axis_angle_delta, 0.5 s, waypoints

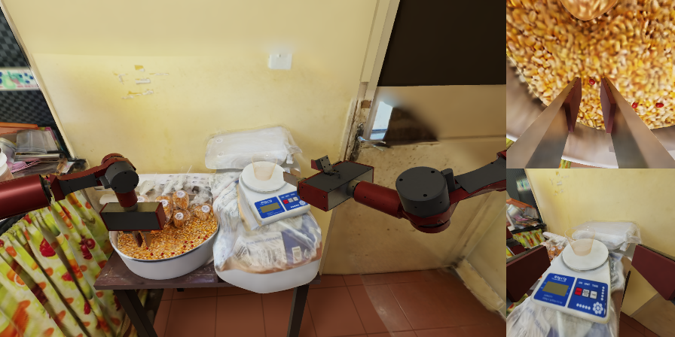R 602 -127 350, 80 55 -23, 57 -82 0, 91. L 596 343 90, 0 0 -100, 0 -100 0, 20. Base. Camera 88 -1 697, 84 0 -55, 0 -100 -1

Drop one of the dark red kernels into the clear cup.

right position: -2.8 -5.2 3.0; rotation: 0.36 0.08 -0.93 0.3; gripper: 9.2
left position: 0.1 -0.1 -1.0; rotation: 0.66 0.69 -0.30 0.4; gripper: 2.0
base: 0.0 0.0 -0.3
